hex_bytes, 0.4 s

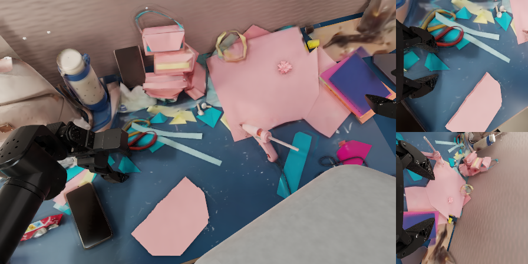R 411 639 369, -52 59 62, 77 0 64, 92. L -198 864 234, 42 91 -1, -3 0 -100, 56. Camera 873, 0 93 36, 100 0 0

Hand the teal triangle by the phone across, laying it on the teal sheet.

8008008008008008000007BB8027FD800800800631
